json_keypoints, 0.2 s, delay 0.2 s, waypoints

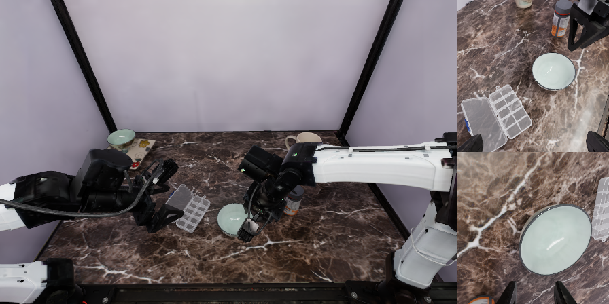R 179 -68 121, 15 29 -95, 47 82 32, 35. L 164 146 205, 42 -66 -63, -84 -54 0, 92. Camera -176 -1 655, 76 0 -65, 0 -100 -1
{"right": {"points": [160.8, -102.7, 234.0, 166.2, -91.0, 111.6, 192.2, -45.8, 129.5]}, "left": {"points": [113.2, 224.8, 280.4, 116.3, 115.6, 205.3, 210.9, 176.3, 205.2]}}

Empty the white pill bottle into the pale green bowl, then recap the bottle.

{"right": {"points": [169.1, -126.0, 273.8, 151.2, -127.1, 147.3, 224.3, -82.7, 167.0]}, "left": {"points": [113.2, 224.3, 280.4, 116.5, 115.5, 205.0, 211.0, 176.1, 205.2]}}
